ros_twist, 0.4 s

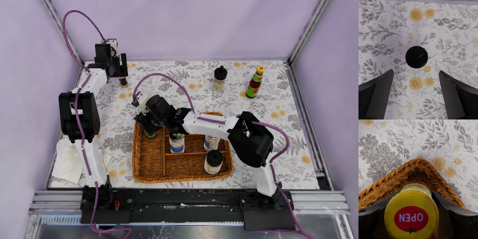R 298 155 115, 44 66 -61, 84 -55 1, 52. L 566 316 133, 77 2 -64, 3 -100 1, 73. Camera -183 2 953, 51 2 -86, 0 -100 -2

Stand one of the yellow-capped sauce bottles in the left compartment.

right_twist: {linear: {x: 0.000, y: -0.002, z: 0.020}, angular: {x: 0.01, y: -0.01, z: -0.01}}
right_gripper: {position: 0.085}
left_twist: {linear: {x: 0.000, y: 0.000, z: 0.000}, angular: {x: 0.00, y: 0.00, z: 0.00}}
left_gripper: {position: 0.073}
